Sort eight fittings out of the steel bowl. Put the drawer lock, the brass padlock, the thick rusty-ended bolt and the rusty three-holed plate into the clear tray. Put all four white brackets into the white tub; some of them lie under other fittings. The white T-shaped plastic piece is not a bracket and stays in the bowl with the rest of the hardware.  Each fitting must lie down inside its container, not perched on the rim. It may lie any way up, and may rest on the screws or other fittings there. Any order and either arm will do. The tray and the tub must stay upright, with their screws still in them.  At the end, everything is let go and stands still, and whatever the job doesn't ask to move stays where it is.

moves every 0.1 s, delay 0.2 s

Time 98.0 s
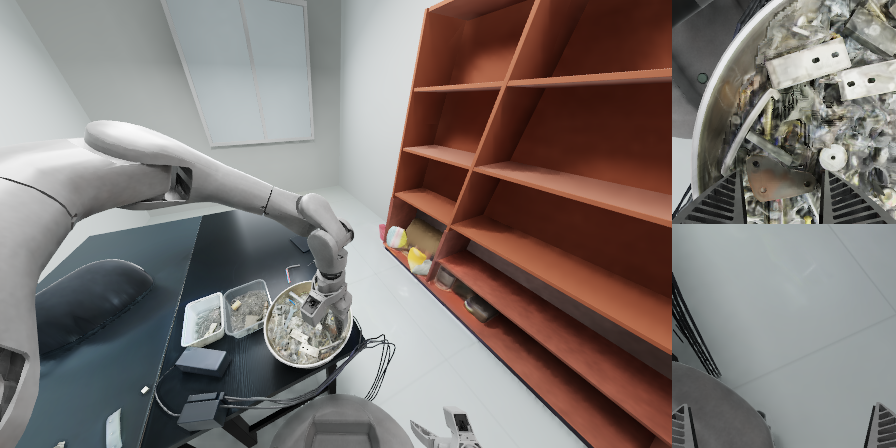C533 R577720287503587550600498498119e555593182 L497652326500600500418500557045e433515317 E500533

L498500500500500500460
L498501500500500500460
hold
L498500500
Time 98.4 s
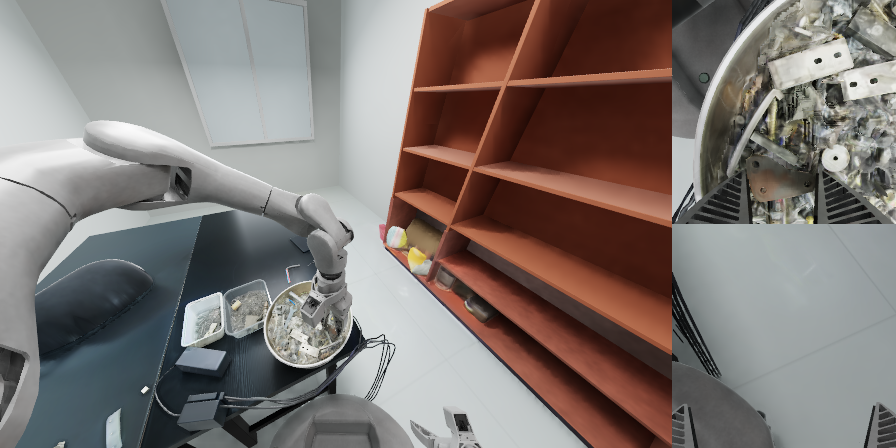C533 R577720287503587550600498498119e555593182 L497652326500600500418501557045e432514317 E500533

L498500500
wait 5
L498491501
L498482501
L488471511500495500490
L479465522500490500490
L465476538500483500490
L456489548500478500490
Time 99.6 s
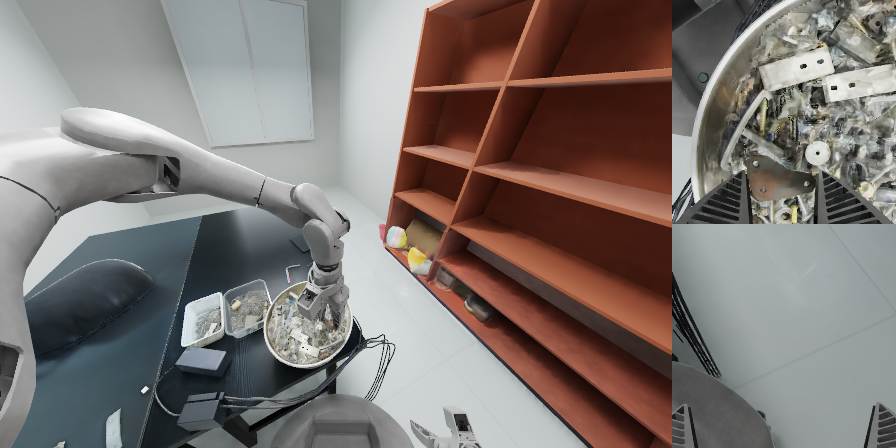C533 R577720287503587550600498498119e555593182 L494645329500600500416500554045e430511315 E500533

L451497550500476500490
L451497550500476500490
L448498545500476500490
L445498541500476500490
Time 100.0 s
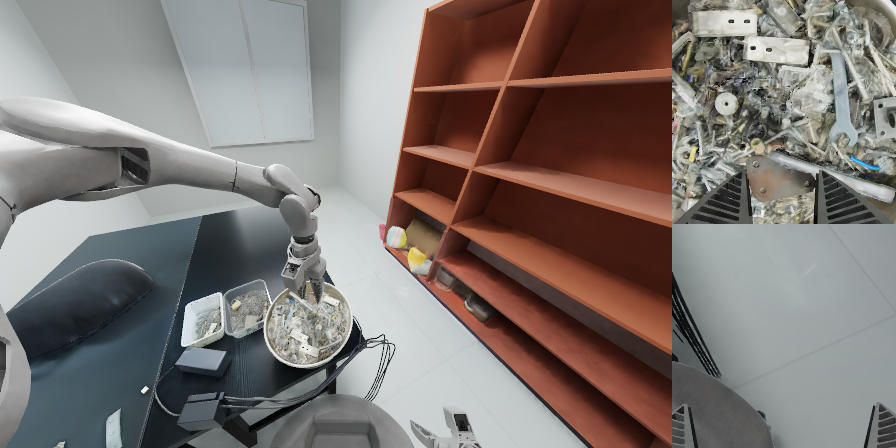C533 R577720287503587550600498498119e555593182 L477641348500600500404500527045e421509312 E500533

L440499529499477499490
L435499520499477499490
L432499513500477500490
L432498513500477500490
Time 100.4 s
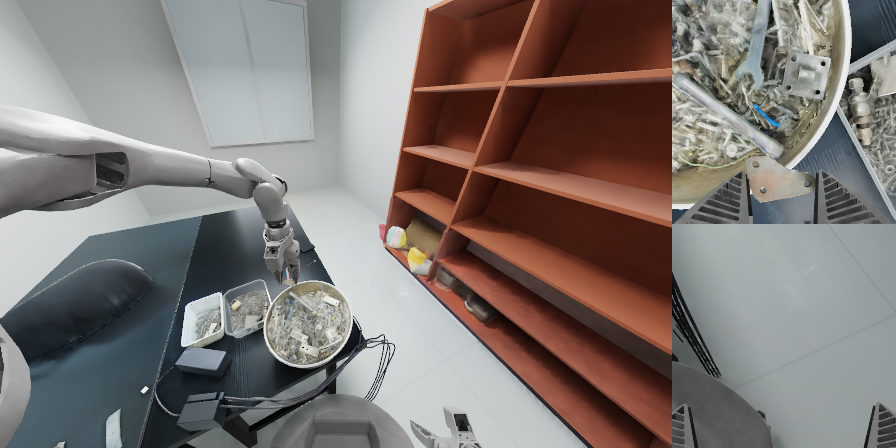C533 R577720287503587550600498498119e555593182 L454641363499600500400499495045e414511309 E500533

L433500513500477499490
L433502513500478499490
L449522507500483499490
L465540504500488499490
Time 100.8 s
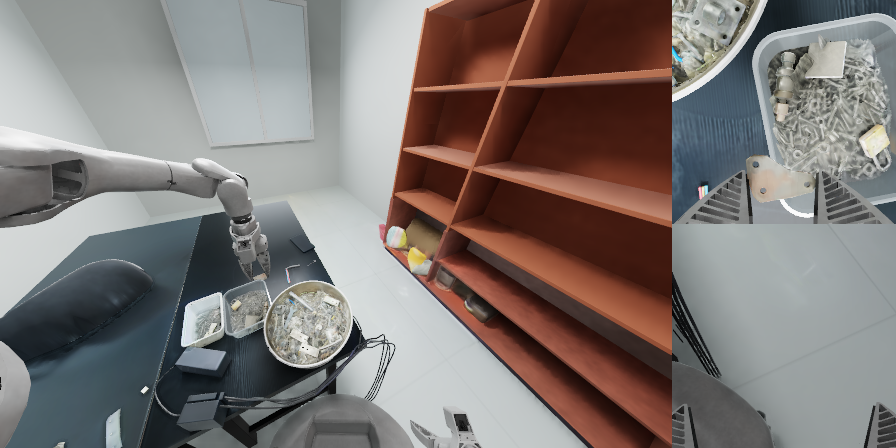C533 R577720287503587550600498498119e555593182 L424641370499600500408499461045e406515305 E500533

L483553500499494500490
L495555499
L502542498
L502528498
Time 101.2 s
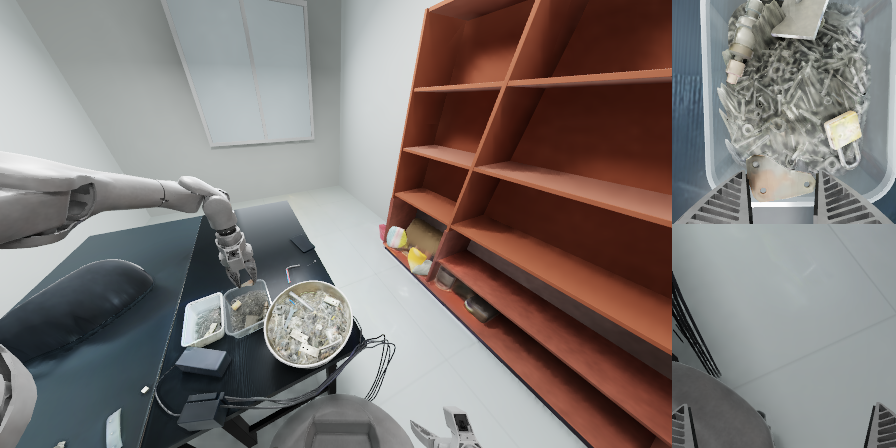C533 R577720287503587550600498498119e555593182 L414659371499600500412499452045e406523306 E500533

L503512501
L503504502
L503499503
L503499503e497502498
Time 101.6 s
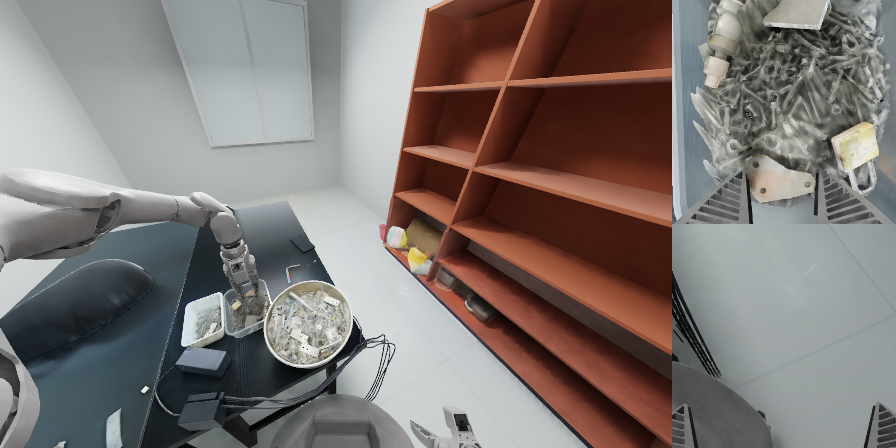C533 R577720287503587550600498498119e555593182 L414666370499600499412499452045e408529309 E500533

L503498503
hold
hold
hold
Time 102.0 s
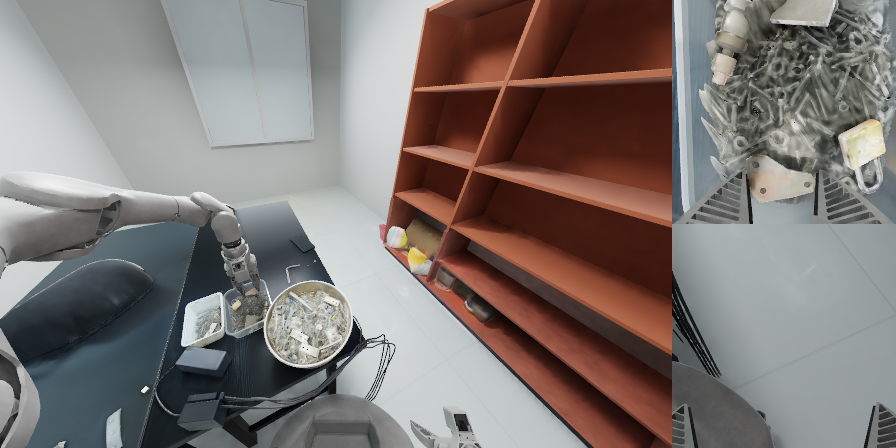C533 R577720287503587550600498498119e555593182 L415666371499600499412499452045e408529309 E500533

hold
L501499500500500500514
L500500500500500500512
L500500501500500500511
